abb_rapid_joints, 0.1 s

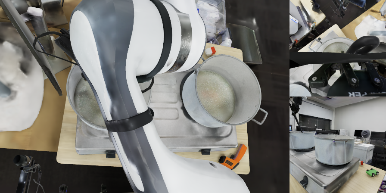R joints -18 1 30 -83 18 76 59, 481 194 455, -23 26 -94, 68 73 3, 33. Camera 306 200 983, 24 -24 -94, -5 -97 23
MoveAbsJ [-17.8,0.7,29.9,-83.4,18.1,75.7,58.5], vmax, fine, tool0;
g_MoveTo 33.3;

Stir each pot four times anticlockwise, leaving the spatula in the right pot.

MoveAbsJ [-17.1,0.5,30.4,-83.9,23.0,76.3,57.4], vmax, fine, tool0;
g_MoveTo 0.0;
